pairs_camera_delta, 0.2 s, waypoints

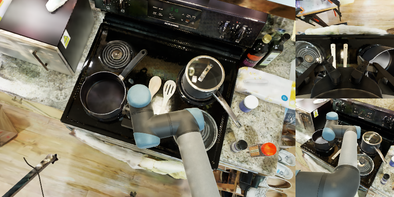R -31 86 1043, -1 33 94, -96 -28 9, 85. Camera 1211, 0 -30 -95

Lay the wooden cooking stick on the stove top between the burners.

done
